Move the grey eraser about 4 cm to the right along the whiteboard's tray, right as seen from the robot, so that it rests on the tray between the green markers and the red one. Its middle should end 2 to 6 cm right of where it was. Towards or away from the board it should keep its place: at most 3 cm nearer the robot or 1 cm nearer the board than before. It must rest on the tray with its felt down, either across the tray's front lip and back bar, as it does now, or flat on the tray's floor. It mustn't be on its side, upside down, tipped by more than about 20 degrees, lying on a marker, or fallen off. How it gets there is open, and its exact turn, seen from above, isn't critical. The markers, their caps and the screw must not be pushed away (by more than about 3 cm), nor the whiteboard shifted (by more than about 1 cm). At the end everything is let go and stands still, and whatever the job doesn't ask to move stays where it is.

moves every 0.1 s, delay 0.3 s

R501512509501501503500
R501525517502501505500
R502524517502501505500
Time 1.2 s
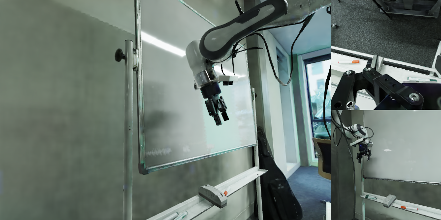C495 R558503411532595502441522423088e635416346

R504528521502502506500
R503531525503502507500
R504534529503501508500
R505537531503501508500
R506539533503501509500
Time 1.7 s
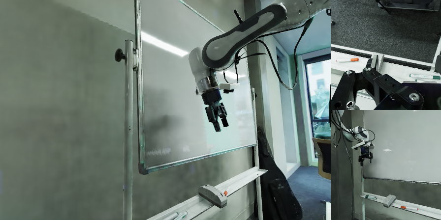C495 R558510415527596503438520424088e635416347

R505538533504501509500
R505538533504501509500
R505538532504501508500
R505537532504500508500
R505537532504500508500
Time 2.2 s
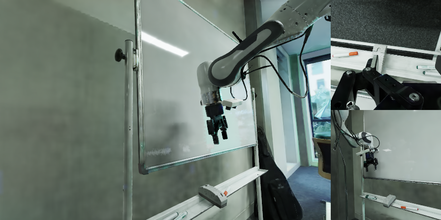C495 R559524426517598506433516427088e634416350

R505538533504500508500
R505537533504501508500
R504538533503501508500
R503539532503501509500
R502539531503501509500
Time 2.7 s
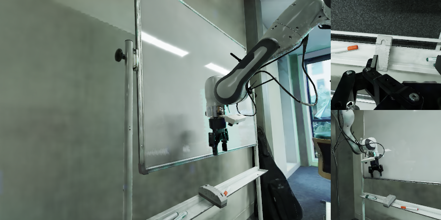C495 R561538437506599510430511430088e631417356

R501541530503501509500
R500542529503501509500
R499541529503501509500
R498542527503501509500
R497540525503501509500
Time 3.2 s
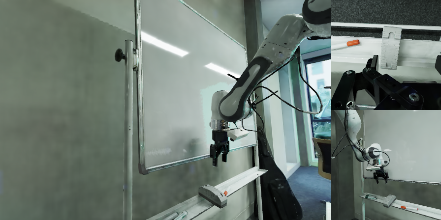C495 R563552448496599515427508432088e625420366

R496536522502501508500
R495530518502501507500
R495520515502501505500
R493515514502500505500
R492512513502500504500
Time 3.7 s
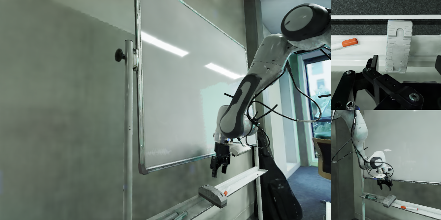C495 R563567456487598518425502433088e619425378

R493511512502500504500
R493511511501500504500
R494511510501500503500
R494510510501500503500
R494510511502500503500
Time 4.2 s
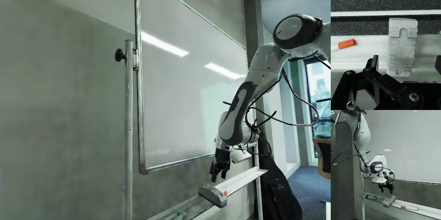C495 R562573458483597519425500434088e617429384

R494508510502500503500
R495506509501500503500
R496503508
R496501508
R496500507
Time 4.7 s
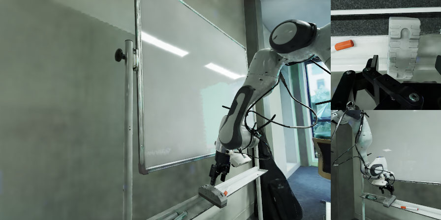C495 R562576459481596520424499435088e616431387

R496500507
R497500505
R498501504
R499501502
hold
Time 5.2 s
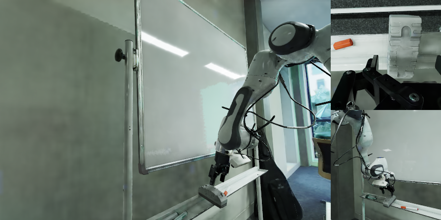C495 R561577460480596520424498435088e616432389

hold
hold
hold
R498508502501501499500
R494517504502503498500
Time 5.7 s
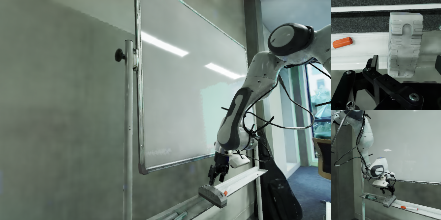C495 R560577461479596521425498434088e616433390

R492528506501503498500
R490533507
R491532508
R493527509
R495522508
R495514506
R496509504
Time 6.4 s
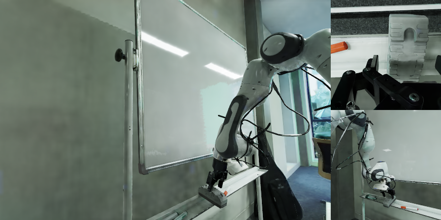C495 R559586463481596521424499435088e611438394

R496504503
R497502502
R498501501
hold
R499500501501501499460
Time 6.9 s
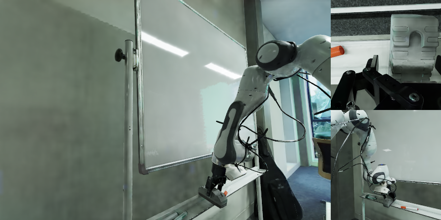C495 R558591464481596521424499435088e609442398

R499500501501501499460
R498500500501501499460
R499500500501501500460
R500500500500500500460
R501501500500500500460
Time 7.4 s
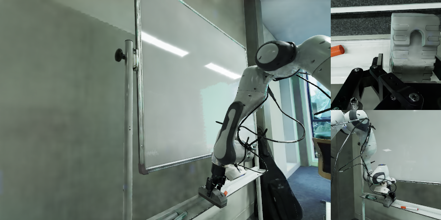C495 R557591465481596522423500436069e608443397

R502501500500500500460
R502501500500500500460
hold
hold
hold
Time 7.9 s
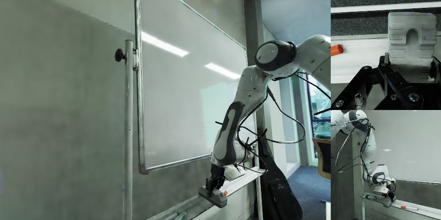C495 R557591465481596523423500436056e607443397

hold
R502496500
R502492500
R502488500
R502484500
R502484500
R501485498
R500487497
R500488496
R501489495
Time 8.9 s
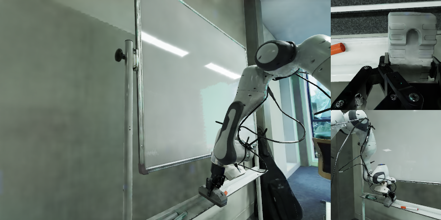C495 R557590466481595523423500437056e607442397

R501489495
R501490495
R501493494
R501496494
R501499496
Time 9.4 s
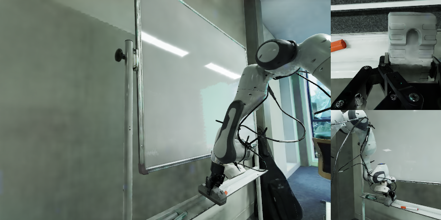C495 R557588466481595524423500437056e608442396

R500501497
R499502499
R499502500
R499501501
R499501502
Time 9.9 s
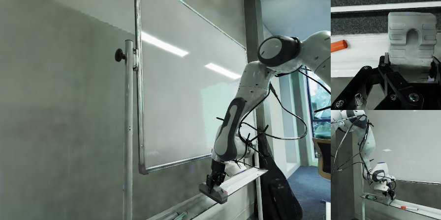C495 R557587464482596523423500436056e609440395

R499501502
R499501502
R499501502
R499501502
R499501502
R505501508
R511500515
R516502521
R519504524
R515510520
R509515514500497500490
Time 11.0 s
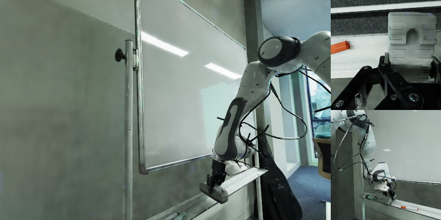C495 R559586466481596523422500438056e610440395

R502517508500497500490
R497516505501496500490
R496513504501497500490
R496509505502497500490
R496507505502497500490
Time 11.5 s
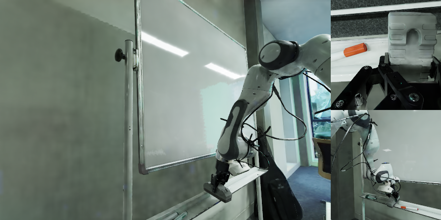C495 R565589471482596522421499438056e614441399

R497505506502497500490
R497504505502497500532
R497504505502497500532
R498504505502497500532
R498504504502498500523
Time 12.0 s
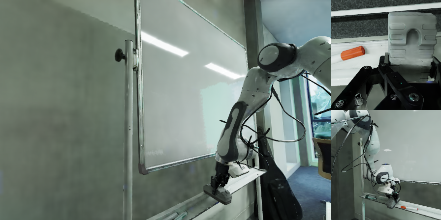C495 R565591471482596521421499438056e613443401

R498504503502499500513
R499503502
R500501501
R500500501
hold
